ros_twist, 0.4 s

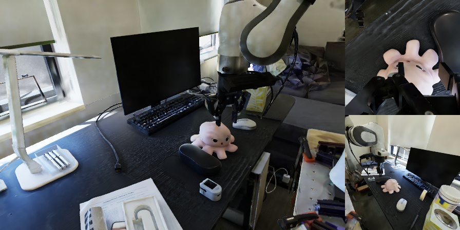R 367 4 151, 4 -4 -100, 66 75 0, 52. Camera 161 620 483, 50 -75 -43, -84 -53 -5

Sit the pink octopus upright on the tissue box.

twist: {linear: {x: 0.001, y: 0.004, z: -0.058}, angular: {x: -0.03, y: -0.02, z: -0.07}}
gripper: {position: 0.050}
